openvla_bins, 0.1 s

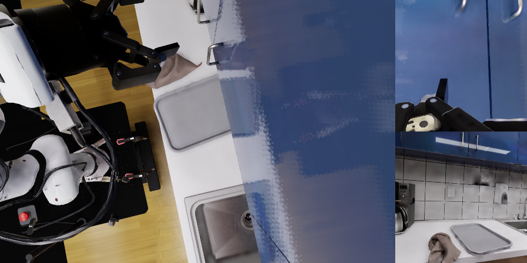R -52 -156 331, 76 -41 51, -51 -86 5, 87. Camera 1362, 0 -6 -100

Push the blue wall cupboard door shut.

done
